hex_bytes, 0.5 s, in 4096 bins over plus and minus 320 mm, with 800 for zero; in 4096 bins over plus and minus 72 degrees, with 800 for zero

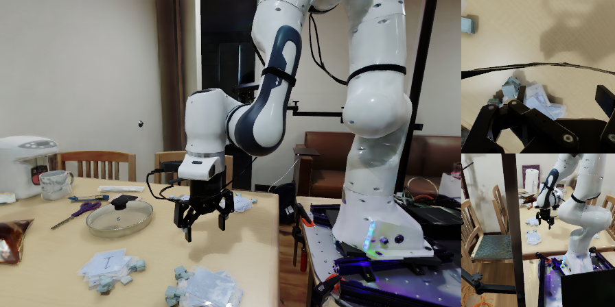R -59 328 515, -2 100 0, 83 2 56, 88. Camera 417, 0 23 97, 100 -1 0

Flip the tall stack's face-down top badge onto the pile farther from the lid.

6B37057D47FF8026A8000
